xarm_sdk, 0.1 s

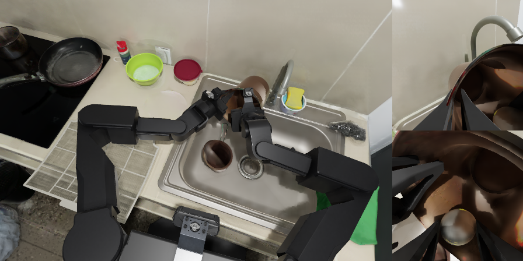R 613 -59 161, 70 26 -66, 35 -94 0, 48. L 664 -9 198, 81 -58 2, -57 -81 -15, 9. Base. Camera 151 -12 860, 45 11 -88, 24 -97 0
right.set_servo_cartesian([613.3, -59.0, 161.0, 179.8, -48.4, 20.9])
right.set_gripper_position(404)
left.set_servo_cartesian([663.6, -9.0, 197.9, -83.9, -81.2, -131.6])
left.set_gripper_position(79)
base.move(0.0, 0.0, 0.0)

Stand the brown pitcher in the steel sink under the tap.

right.set_servo_cartesian([616.9, -53.3, 154.4, 180.0, -47.8, 21.0])
right.set_gripper_position(531)
left.set_servo_cartesian([664.5, -8.4, 195.7, -85.5, -81.0, -129.8])
left.set_gripper_position(0)
